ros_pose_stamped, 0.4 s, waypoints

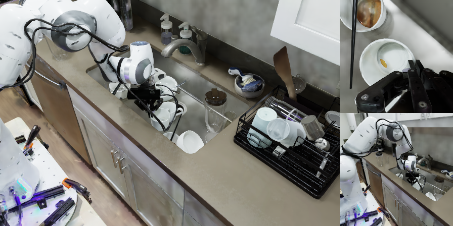R 575 6 -73, -5 -16 -99, -65 75 -9, 6. Camera 17 -743 887, 47 52 -72, 73 -68 -1
pose: {position: {x: 0.5754, y: 0.0063, z: -0.0733}, orientation: {x: 0.344, y: -0.935, z: 0.067, w: 0.054}}
gripper: {position: 0.0064}

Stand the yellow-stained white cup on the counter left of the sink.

pose: {position: {x: 0.5603, y: 0.0534, z: 0.0350}, orientation: {x: 0.416, y: -0.905, z: 0.069, w: 0.051}}
gripper: {position: 0.0000}
